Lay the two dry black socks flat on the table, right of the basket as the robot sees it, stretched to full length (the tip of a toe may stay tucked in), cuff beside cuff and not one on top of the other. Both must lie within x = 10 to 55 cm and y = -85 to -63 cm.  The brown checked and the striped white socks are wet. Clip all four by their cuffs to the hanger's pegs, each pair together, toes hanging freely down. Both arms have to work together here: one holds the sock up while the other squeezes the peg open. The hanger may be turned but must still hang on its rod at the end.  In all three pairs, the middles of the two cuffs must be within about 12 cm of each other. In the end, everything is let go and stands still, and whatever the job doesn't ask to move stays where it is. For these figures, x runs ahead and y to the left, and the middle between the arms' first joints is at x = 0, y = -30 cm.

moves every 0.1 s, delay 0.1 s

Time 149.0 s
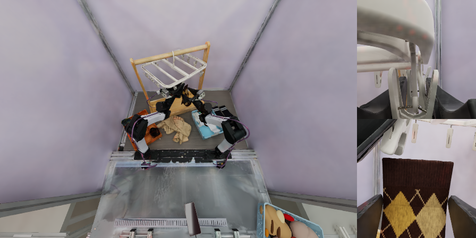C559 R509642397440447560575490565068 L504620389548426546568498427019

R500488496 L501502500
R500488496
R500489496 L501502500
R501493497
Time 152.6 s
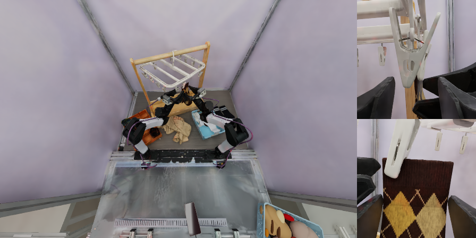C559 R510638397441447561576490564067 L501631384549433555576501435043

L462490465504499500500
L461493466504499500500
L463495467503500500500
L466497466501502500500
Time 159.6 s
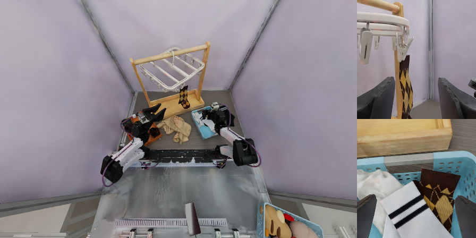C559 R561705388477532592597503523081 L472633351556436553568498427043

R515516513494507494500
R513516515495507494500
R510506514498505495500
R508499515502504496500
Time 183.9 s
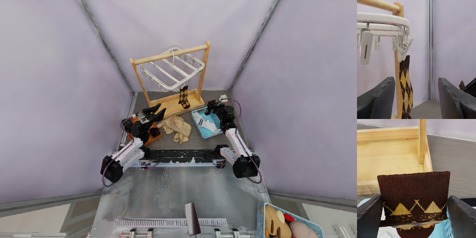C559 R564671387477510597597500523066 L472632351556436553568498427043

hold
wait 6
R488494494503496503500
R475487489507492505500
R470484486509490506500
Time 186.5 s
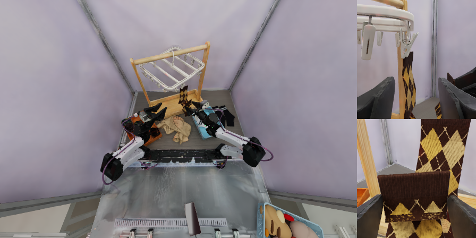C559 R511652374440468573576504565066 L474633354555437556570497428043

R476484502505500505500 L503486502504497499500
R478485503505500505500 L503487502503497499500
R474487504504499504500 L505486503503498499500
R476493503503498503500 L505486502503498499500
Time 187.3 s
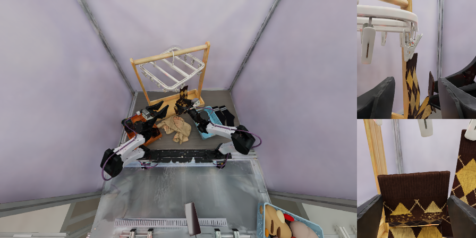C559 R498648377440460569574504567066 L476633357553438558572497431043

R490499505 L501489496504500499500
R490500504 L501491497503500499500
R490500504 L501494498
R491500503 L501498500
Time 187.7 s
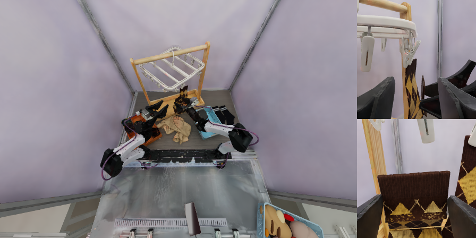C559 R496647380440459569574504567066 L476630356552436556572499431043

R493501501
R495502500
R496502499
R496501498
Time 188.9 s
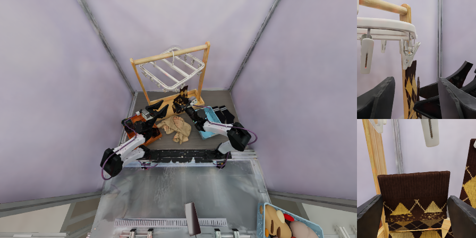C559 R494647380440459569574504567066 L476630356552436556572499431043

R499503500
R500503500
R500503501
R500503500
R500503500
R500503500
R500502500
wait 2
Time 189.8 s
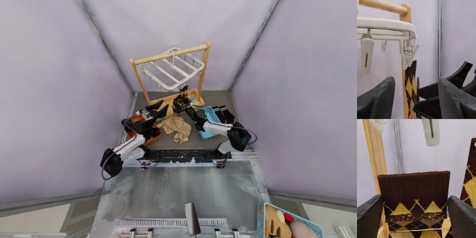C559 R494647380440460569574504567066 L476630356552436556572499431043

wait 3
L508496511496500504500
L516492523492500507500
L523490533488500511505
L527496538486500514505
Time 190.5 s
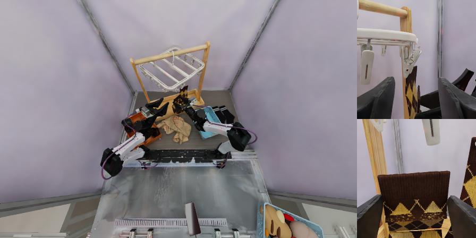C559 R494647380440460569574504567066 L478623359553437557572499431044

L529506541483500516506
L530511540483501517500
L526512532487501514500
L523510525491501510500
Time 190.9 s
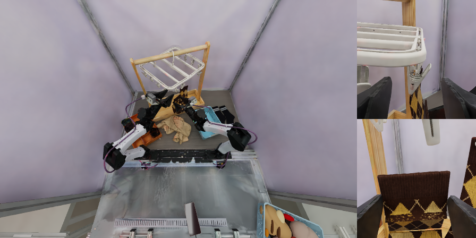C559 R494647380440460569574504567066 L487620372559452565573497432050

R500500500 L521512520495501507500
R500500501 L521509517497501505500
R500499502 L518504514499501504500
R500498503501500500500 L515498512
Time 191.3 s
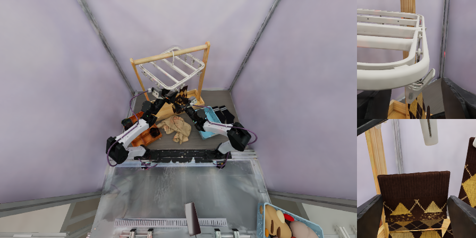C559 R494647380440460569574504567066 L492623378562459567573497431050

R500497505 L509497507
R501496506502501500500 L505497503
R501494509503501500500 L502500500502500501463
R500492510504500500500 L501499500502500500463
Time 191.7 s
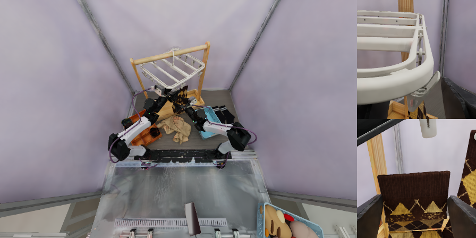C559 R494648380440460569574504567066 L495622380563460567572497431045

R501488511505500501500 L501499500502500500473
R501484511506500502500 L501500499502501501495
R501483507506500502500 L501499498
R501481507507500503500 L501499498
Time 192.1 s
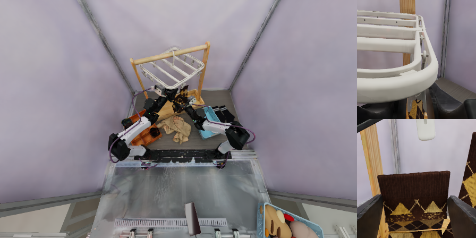C559 R494649383439461569575502567066 L495622381562460568573497432017

R502480507508500503500
R502480507507500503500 L501499499501501500506
R502482505506500503500
R502483502506499503500
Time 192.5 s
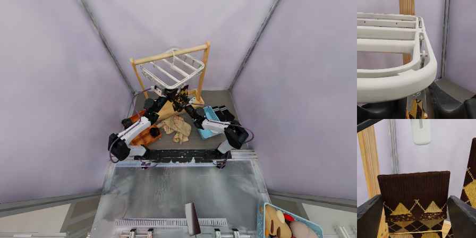C559 R494647385439459568575500566066 L495622381562460567573499431017

R502484502505499503500
R502485502505500503500
R502486502504500503500 L500502500
R502487501504500503500 L500502500
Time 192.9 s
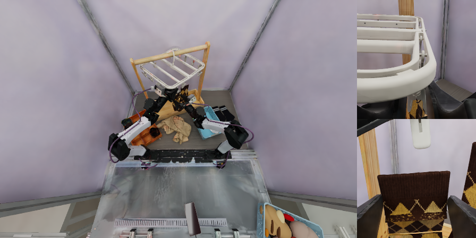C559 R494646385439457567574499567066 L495621380563459567572499431017

R502491501503500502500
R501496501 L500502500
L500502500
L500502500
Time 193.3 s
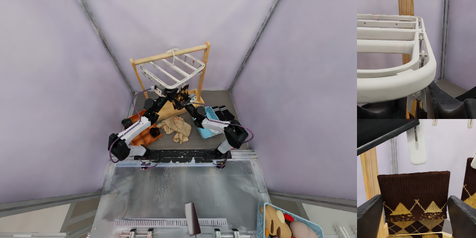C559 R494643386440454566574499567066 L495621380563459567572499431017

L500502500
hold
hold
hold
hold
L501502500
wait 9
R501500502
R501499503
R501496503
R501493502
R500493501
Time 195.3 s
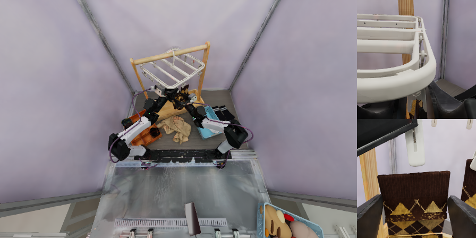C559 R494642386441454566575499566066 L495622380563459566572499431017

R500492499
R501490498
R502488497
R503485496
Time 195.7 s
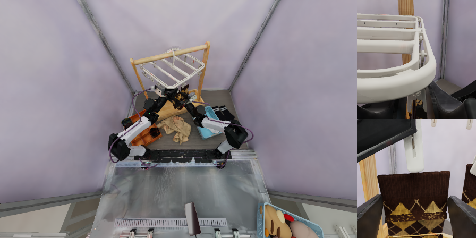C559 R494642387440455566575499566066 L495622380563459566572499431017

R504483495
R504482494
R504484495
R503488495
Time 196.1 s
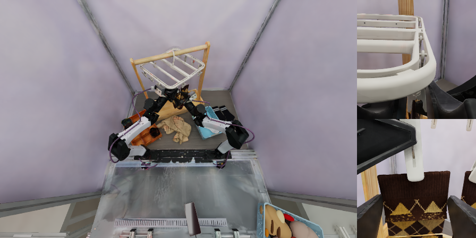C559 R494639387440456567575499566066 L495622380563459567572499431017

R503490496
R503491496
R504491496
R504490496
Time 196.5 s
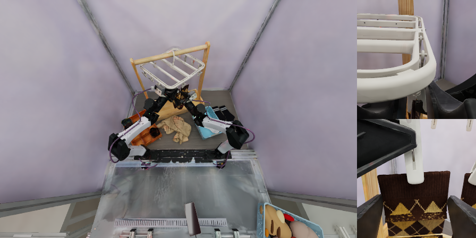C559 R494640387440456567575499566066 L495622380563459567572499431017

R503490495
R502493496
R500497498
hold
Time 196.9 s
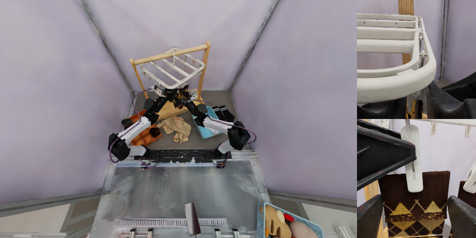C559 R495636386441454566575499566066 L495622380563459567572499431017

R499503501
R499502501
R499502501
R499502501
R499502501
R499502501
R499502501
R499502501
R499502501
R499502501
R499502501
R499502501
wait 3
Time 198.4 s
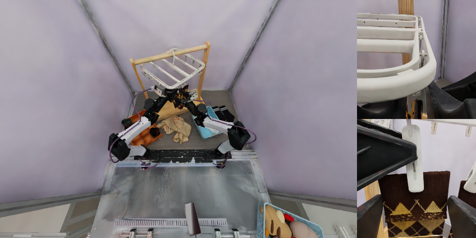C559 R495637386440455566574499567066 L495622380563460567572499431017

hold
hold
hold
L500500500500500500526
L500500500500499500526
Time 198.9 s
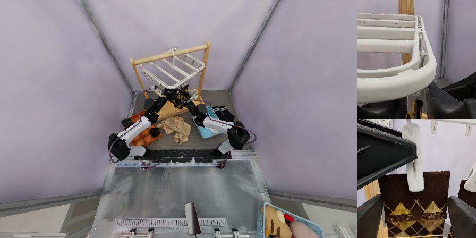C559 R495637386440455566574499567066 L495622380563460566572499431022

L499499500500499499521
L497495500
L498494499
L498494499
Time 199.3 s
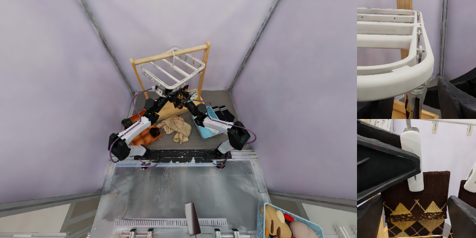C559 R495637386440455566574499567066 L496623381564461567572499431043

L498494499
L497494499
L497494500
L496495500
L495495500
L491497495
L487499491
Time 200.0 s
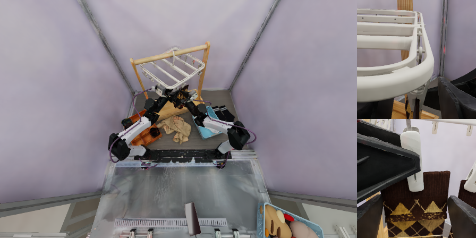C559 R495637386440455566574499567066 L496623381563461567572499431043

L480501483
L475501477502500499500
L472503470506500495500
L472504470510500491500
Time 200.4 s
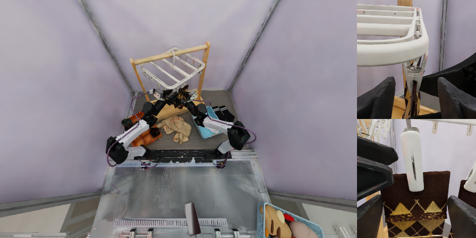C559 R495637386440455566574499567066 L490626374562460567573498431043

L476505472511501490500
L484496482510500491500
L485489484510500491500
L484486483511500491500
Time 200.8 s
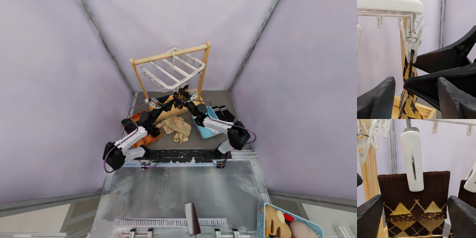C559 R495637386440455566574499567066 L486631369560453565572498431043

L484491482510500492500
L485492484509500493500
L487491487508500494500
L488492489507500494500
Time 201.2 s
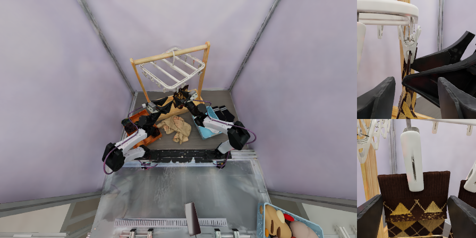C559 R495637386440455566575499567066 L483631364558445561572499430043

L489494490506500495500
L489495490506500495500
L489495491505499495500
L491494493504499496500
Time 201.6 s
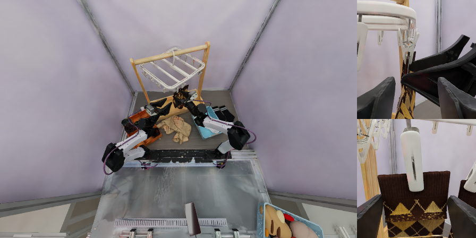C559 R495637386440455566575499567066 L482632361556441558571499430043

L492494496503499497500
L494494498502499498500
L495496499
L495497500
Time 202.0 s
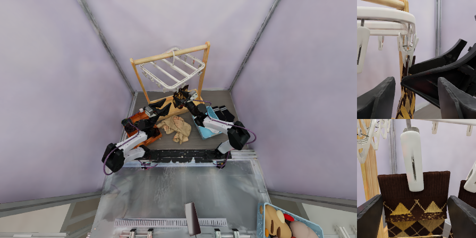C559 R495637386440455566575499567066 L481631360555438556571499430043

L495498500
L496498500
L497500501
L498501502
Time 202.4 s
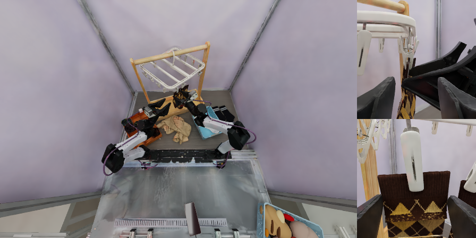C559 R495637386440455566575499567066 L480630359554437556571499430043

L499501502
L500501502
hold
hold
